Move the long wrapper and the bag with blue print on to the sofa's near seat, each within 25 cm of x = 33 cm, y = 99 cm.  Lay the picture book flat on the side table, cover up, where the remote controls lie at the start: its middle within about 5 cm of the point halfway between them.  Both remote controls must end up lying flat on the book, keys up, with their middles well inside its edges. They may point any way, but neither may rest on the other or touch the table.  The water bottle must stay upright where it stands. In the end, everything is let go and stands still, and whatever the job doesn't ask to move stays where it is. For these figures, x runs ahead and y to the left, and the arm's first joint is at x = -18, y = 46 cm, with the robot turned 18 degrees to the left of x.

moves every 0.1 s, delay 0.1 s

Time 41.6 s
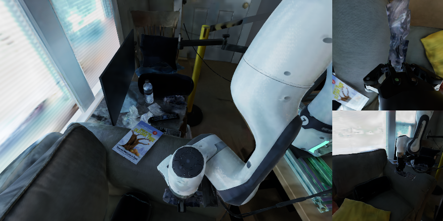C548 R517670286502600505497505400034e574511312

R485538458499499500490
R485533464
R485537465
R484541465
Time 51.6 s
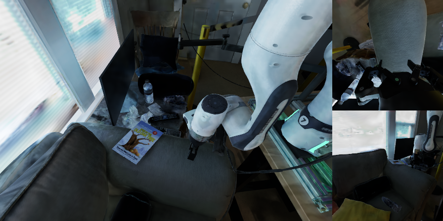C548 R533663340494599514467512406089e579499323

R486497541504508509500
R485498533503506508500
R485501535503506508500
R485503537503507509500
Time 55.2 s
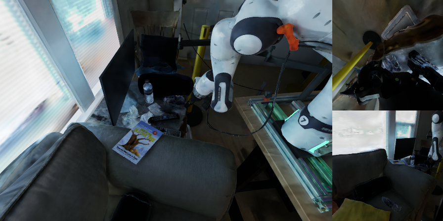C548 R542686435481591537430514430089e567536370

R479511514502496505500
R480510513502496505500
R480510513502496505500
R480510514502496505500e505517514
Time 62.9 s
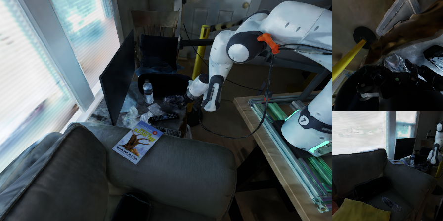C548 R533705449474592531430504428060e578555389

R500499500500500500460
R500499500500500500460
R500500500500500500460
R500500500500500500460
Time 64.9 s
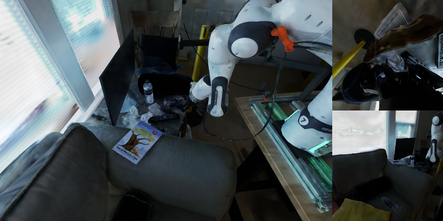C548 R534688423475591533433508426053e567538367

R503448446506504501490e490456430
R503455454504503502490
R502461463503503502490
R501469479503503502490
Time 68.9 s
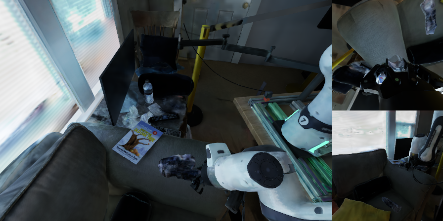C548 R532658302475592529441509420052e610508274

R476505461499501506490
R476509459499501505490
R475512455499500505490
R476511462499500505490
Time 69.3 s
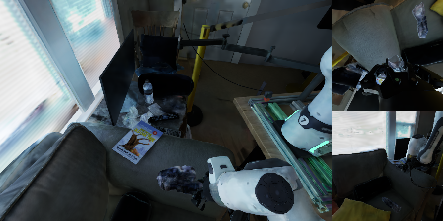C548 R532660289474593527443508418052e615512270

R477518464499501505490
R478526465499501505490
R479533462499501505490
R480530468499501505490
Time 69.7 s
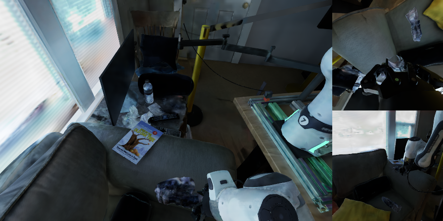C548 R531666281473593527444507418052e617518266

R481537472499502505490
R482542476499502504490
R483548476499502504490
R483542480499502504490
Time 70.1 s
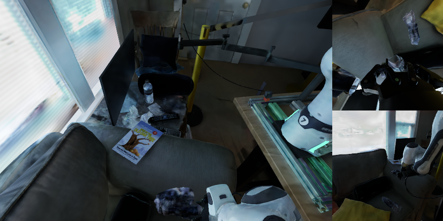C548 R531676275472592527444508417052e616527263

R483546483499503504490
R483549486498503504490
R484554486497503503490
R483546488497502503490
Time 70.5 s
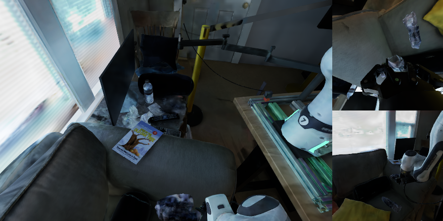C548 R531687274472592529444509418052e615538261

R483548488497502504490
R483550487497502504490
R484554486497502504490
R485547487497502504490
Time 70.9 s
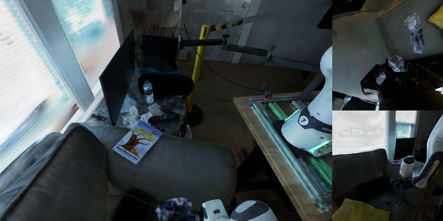C548 R531697272473592529444509418052e613547260

R485550488497502504490
R486552488496502504490
R487555487496502504490
R487549488496502504490
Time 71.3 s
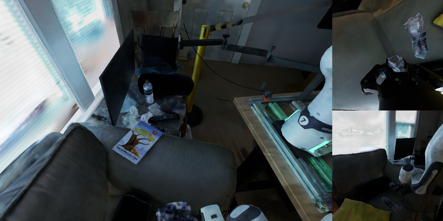C548 R531711271472592529444508418052e613559261

R487546489497502503490
R488542489497502503490
R489538490497502502490
R489533491497501502490e490533513
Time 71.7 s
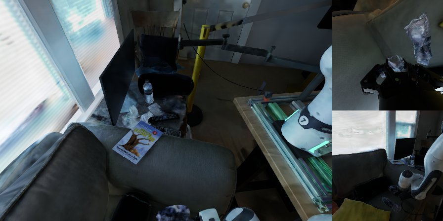C548 R531720270471591528443508418052e612568263

R489529492497501502490
R489526493498501502490
R490523493497502502490
R492522493498501502490
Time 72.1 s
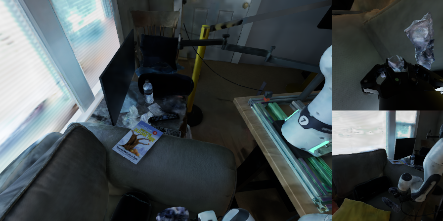C548 R530724269471591528443507418052e611573264

R492521493
R492521494e489518511
R492518495e488515511
R491515496498502502490
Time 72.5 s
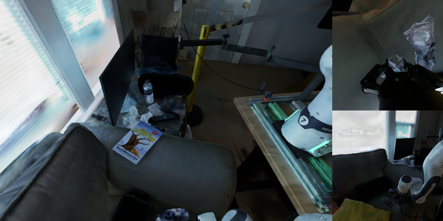C548 R530727269470591528444507418052e611575265

R492512496497502501490
R493511494497502501490
R495511494497501501490
R496510494497501501490
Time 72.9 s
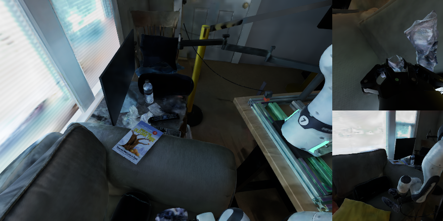C548 R529728269470591528443507418051e609576266

R496509496
R496507497
R497504498
R498502498
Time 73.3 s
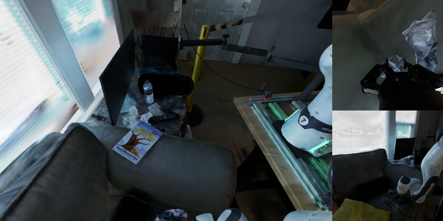C548 R528730268471592527442506419051e608578267

hold
hold
hold
hold
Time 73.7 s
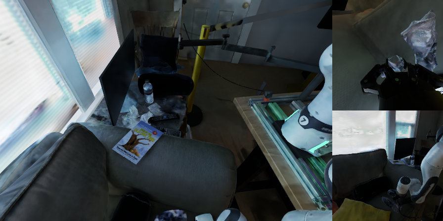C548 R528731267470592526442504419051e608578268

hold
R501499501
R501499502
R501499502
R501499502
R501499502
R501499502
R501499501
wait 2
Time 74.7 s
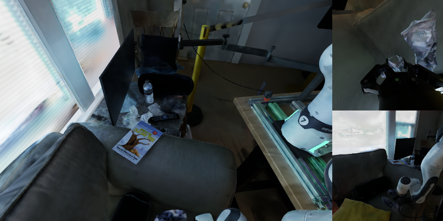C548 R528731268470592526442504419051e608578268

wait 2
R500498500500500500538
R500498500500500500538
R500499500500500500538
R501499500500500500529
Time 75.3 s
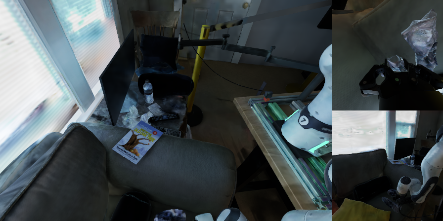C548 R528731268470592526442504418069e608578268

R501499500500500500520
R501499500500500500511
hold
hold
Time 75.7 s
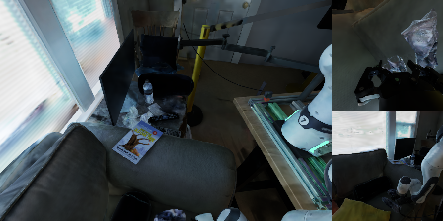C548 R528730268470592526442504418089e608578267

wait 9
R503477499
R507454498
R509433501
R512420505
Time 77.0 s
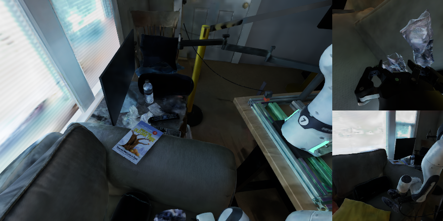C548 R528720267468591526442502418089e609567265

R512415514
R511415522501500497500
R509416527
R506417530
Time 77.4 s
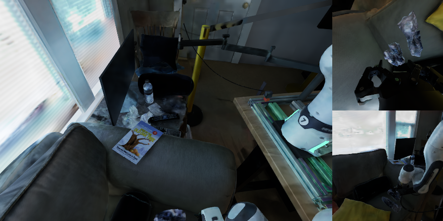C548 R529700270468591526442503418089e610549262

R503418534
R500420537
R499427545501498498481
R498433552500496498481
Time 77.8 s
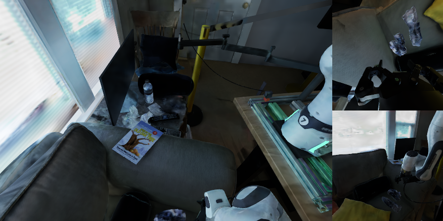C548 R529679280469591527442504418086e609528266

R497449554500493496485
R495462553499491495495
R491471550498490495500
R491480533498492496500
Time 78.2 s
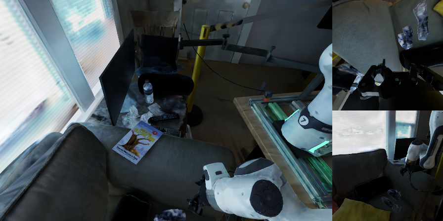C548 R529666298471592525450508414071e602514275

R491486531497492496500
R490490532498491497500
R489492538498490497500
R489493532498493498500
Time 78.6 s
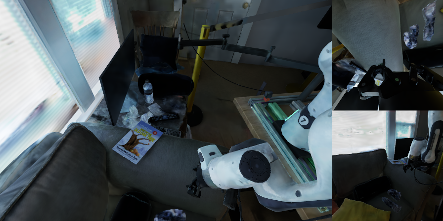C548 R529664307473594523457509410071e595509284

R488494535498493497500
R487494537498492497500
R486494543498491497500
R487494535499493498500
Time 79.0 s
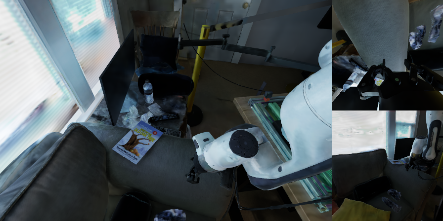C548 R528664318475595520465510407071e587506294

R487494538499493498500
R487495539499492498500
R487496544499491497500
R487496537499494498500
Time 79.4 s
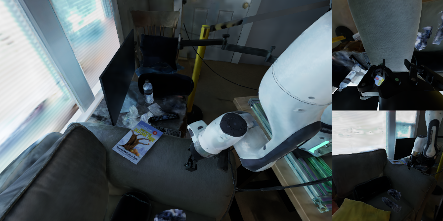C548 R527664329477596517472510404071e581505305

R486495541499494498500
R486495542499493498500
R486496547499491497500
R485497540500493498500
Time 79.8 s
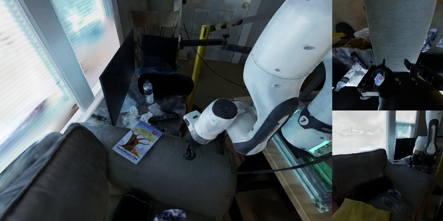C548 R526663340479597514480510403071e577503317

R483498543500493498500
R482499545500492498500
R482501550500491497500
R483501545501494497500
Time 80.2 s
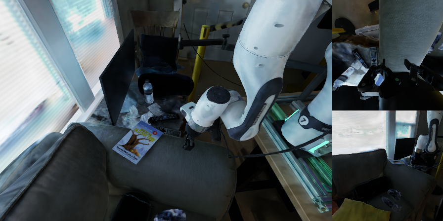C548 R525663352480597511489509401071e575502331

R483504548502494496500
R482506549502493495500
R481509553502491494500
R483508546502493496500
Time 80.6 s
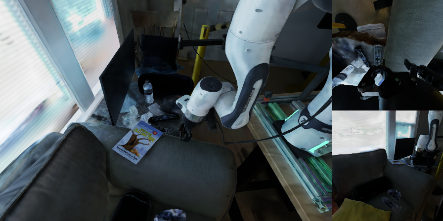C548 R522663360482598509496509400071e575503341

R482512550501494497500
R482517550500495497500
R480523554500494497500
R482521547500496497500
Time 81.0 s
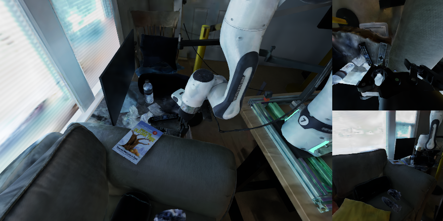C548 R519664371483598507503508400071e576504354

R482526548500496497500
R481529548500496497500
R478532551499496498500
R481529544500497498500
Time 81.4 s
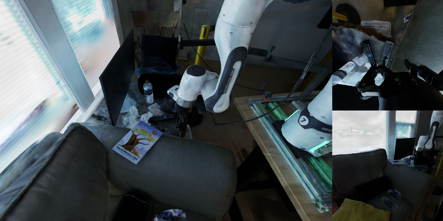C548 R515669383484599504508506401071e577510367

R481532545500497498500
R481535546499496498500
R478537548499496498500
R482533542499497498500
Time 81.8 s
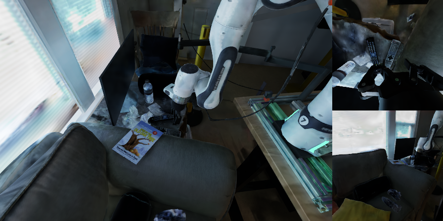C548 R510674392484599502513504401071e578517377

R482535545499497498500
R482537546499497498500
R481538547499496498500
R484534542499497498500
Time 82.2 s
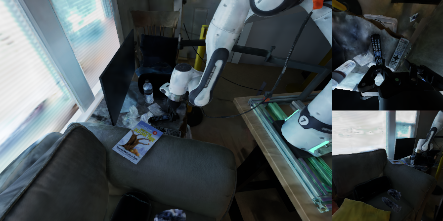C548 R506680401485599500518503402071e579526385

R486533539
R488532535499499498500
R489530533499499498500
R491528530
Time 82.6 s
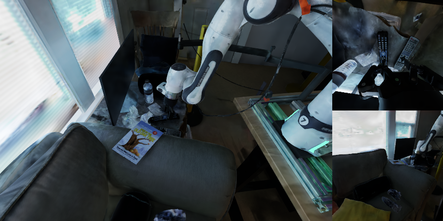C548 R502685407485599498521502402071e581533390

R494525528499499498500
R496523525
R497522523
R498521521
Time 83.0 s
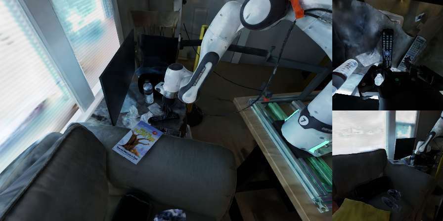C548 R500687411484599498523501403071e582537392

R499521520
R499521520499501497500
R501519518
R502517516
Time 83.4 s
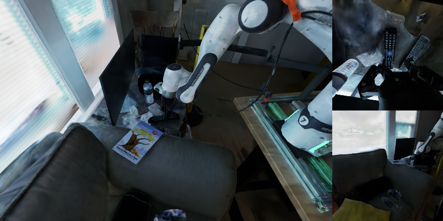C548 R499689413485599497524501403071e582540393

R503516514
R504515513
R504514512
R502512512
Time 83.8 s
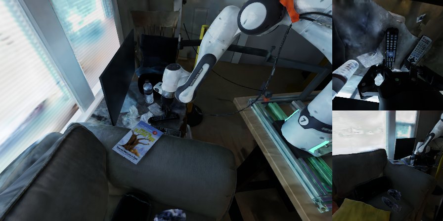C548 R500692414487599497523500403071e582543394

R499508509
R498503506
R497500503
R498498500
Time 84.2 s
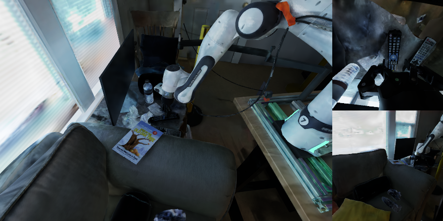C548 R500694417487599497522500402071e582545394

R500497499
R501498499
R502498499
R502498499
R502498499
R502498499
R502498499
R502498499
R502498499
R502498499
R502498499
R502498499
R502498500
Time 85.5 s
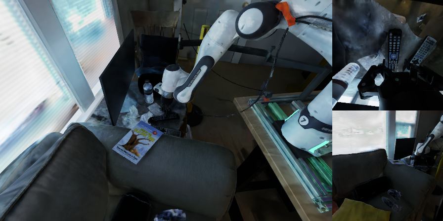C548 R499693416487599497522500402071e582545394

hold
hold
hold
hold
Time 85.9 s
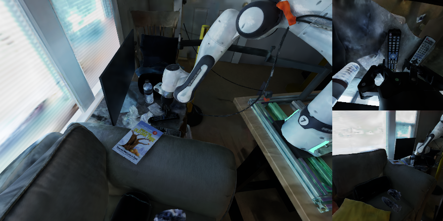C548 R500693416487599497522499402071e582545394

hold
hold
hold
hold
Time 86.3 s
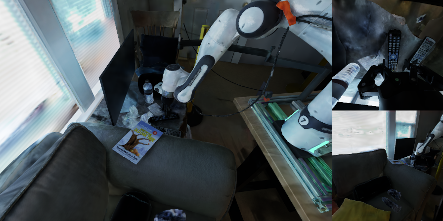C548 R500693416488599497522500402071e582545394

hold
R497511500
R496519500
R495520500
R493525501
R491527502
R490527504
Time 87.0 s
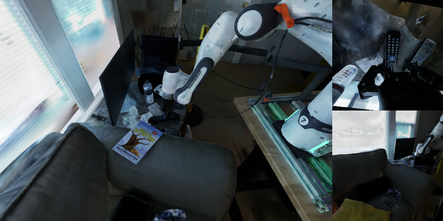C548 R501697415489599497522499402071e581547393

R490522504
R490520505
R490519505
R491519505
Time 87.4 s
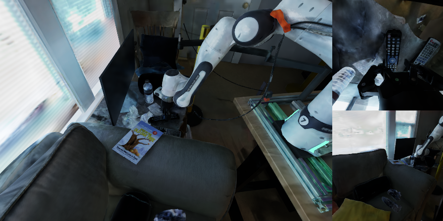C548 R500701415488599497522499402071e580552393

R491520504
R492520504
R492519504
R493516504
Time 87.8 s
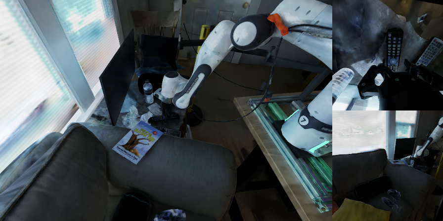C548 R499703415488599497522499402071e580554392

R493513504
R494511505
R494509505
R495509504
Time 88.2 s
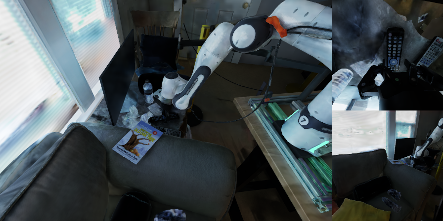C548 R499704415488599497522500402071e580556392

R495508503
R496506502
R497503501
R497501500
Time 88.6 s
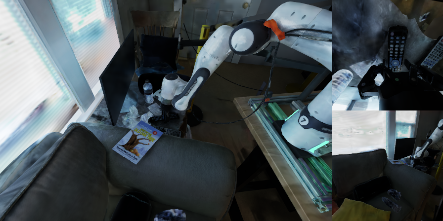C548 R498707416487599497522500402071e580558392

R498499499
R499498499
R500498498
R501498498
